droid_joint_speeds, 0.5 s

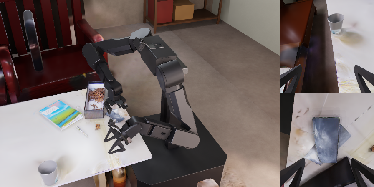R joints -67 32 117 -121 -45 15 77, 333 -125 64, 6 -12 -99, 89 45 0, 85. L joints -11 -17 10 129 12 -2 -61, 465 299 183, 85 7 -53, -1 -99 -15, 99. Torso joints 220. Base. Camera 652 1352 1214, -26 -78 -56, -95 32 0

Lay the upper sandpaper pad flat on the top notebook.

[0.04, -0.01, 0.02, 0.07, 0.06, 0.00, -0.05, 0.14, 0.00, 0.00, 0.00, 0.00, 0.00, 0.00, 0.00, 0.01, 0.000, 0.000, 0.000, 0.000]
